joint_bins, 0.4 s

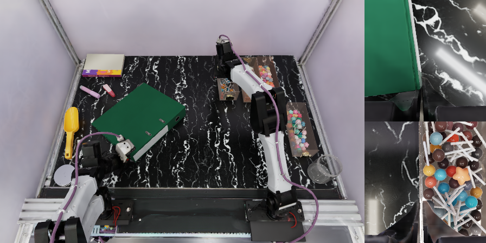R joints 17 141 120 -25 10 11, 600 -141 76, 72 5 -69, 4 -100 -3, 2. L joints 6 45 7 -14 44 41, 182 226 27, 52 -64 -57, -77 -64 1, 3. Camera -176 9 949, 51 2 -86, 1 -100 -2

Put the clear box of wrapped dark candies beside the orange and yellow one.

128 128 128 128 128 129 0 128 128 128 128 128 128 0
